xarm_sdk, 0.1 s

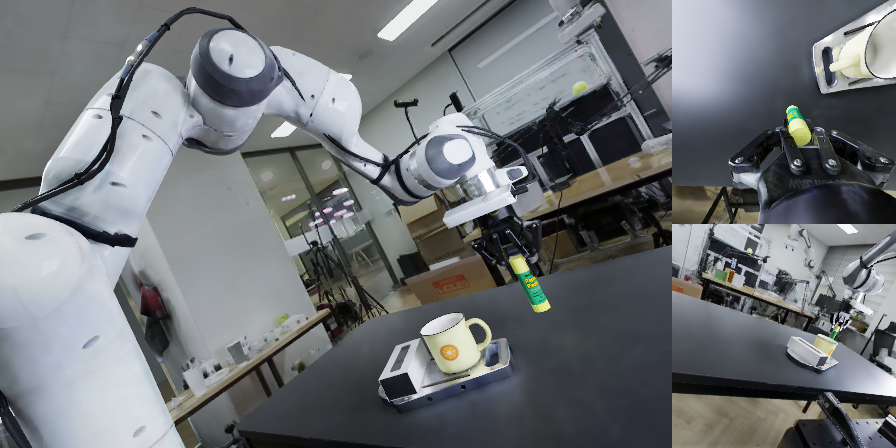R 675 -183 127, 0 0 -100, -4 100 0, 31. Camera -54 -478 339, 72 69 6, 64 -63 -44
arm.set_servo_cartesian([675.4, -182.7, 127.0, 179.8, -0.1, -178.0])
arm.set_gripper_position(306)

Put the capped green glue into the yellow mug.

arm.set_servo_cartesian([675.9, -182.2, 134.7, 179.9, 0.0, -177.9])
arm.set_gripper_position(0)
